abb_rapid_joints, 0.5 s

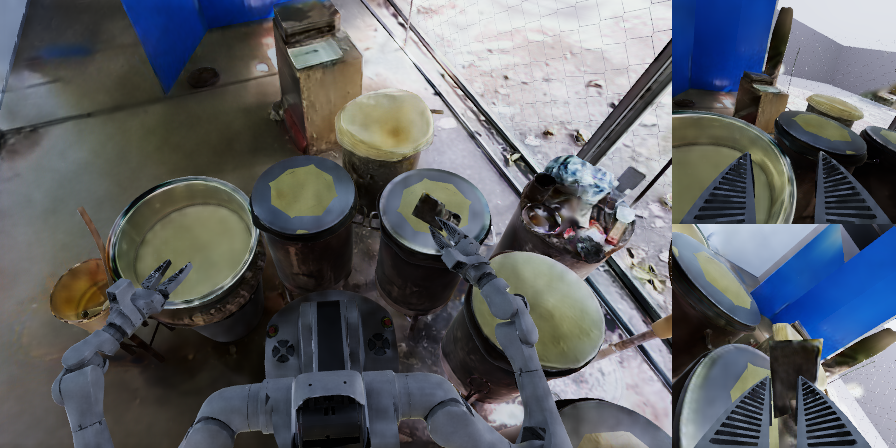R joints -133 -46 51 -133 10 -5 29, 517 -362 511, 93 31 -21, 35 -50 79, 28. L joints 132 39 -70 -122 -70 46 -39, 433 441 506, 88 -41 -26, -34 -90 27, 75. Camera -132 -21 1504, 56 -2 -83, -6 -100 -2
T_ROB_R: MoveAbsJ [-133.0,-45.7,51.0,-133.4,10.2,-4.5,28.8], vmax, fine, tool0;
T_ROB_R: g_MoveTo 28.5;
T_ROB_L: MoveAbsJ [131.8,39.1,-70.3,-122.0,-69.7,45.9,-39.3], vmax, fine, tool0;
T_ROB_L: g_MoveTo 74.7;

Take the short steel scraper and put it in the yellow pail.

T_ROB_R: MoveAbsJ [-131.9,-49.5,43.5,-134.4,7.3,11.2,31.5], vmax, fine, tool0;
T_ROB_R: g_MoveTo 3.8;
T_ROB_L: MoveAbsJ [130.0,44.5,-60.7,-121.6,-73.6,42.9,-52.9], vmax, fine, tool0;
T_ROB_L: g_MoveTo 67.6;
